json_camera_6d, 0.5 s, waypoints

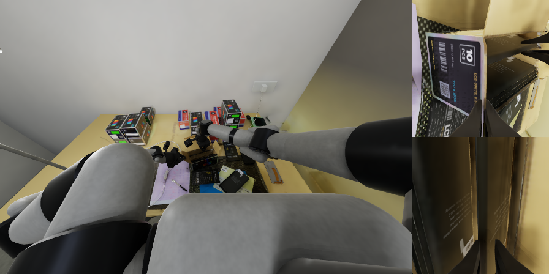R -16 82 749, 4 78 63, -36 -57 74, 12. L -127 123 681, 65 14 75, 61 -69 -39, 2. Base. Camera 702, 0 -69 -72
{"right": {"position": [-0.016, 0.082, 0.749], "rotation": [-0.932, 0.258, -0.256, -0.361, -0.574, 0.735], "gripper": 0.012}, "left": {"position": [-0.127, 0.123, 0.681], "rotation": [-0.464, -0.709, 0.531, 0.607, -0.691, -0.393], "gripper": 0.002}, "base": [0.000, 0.000, 0.000]}

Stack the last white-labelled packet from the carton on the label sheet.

{"right": {"position": [-0.018, 0.081, 0.750], "rotation": [-0.930, 0.261, -0.258, -0.365, -0.578, 0.730], "gripper": 0.000}, "left": {"position": [-0.127, 0.123, 0.681], "rotation": [-0.463, -0.709, 0.532, 0.607, -0.691, -0.392], "gripper": 0.001}, "base": [0.000, 0.000, 0.000]}
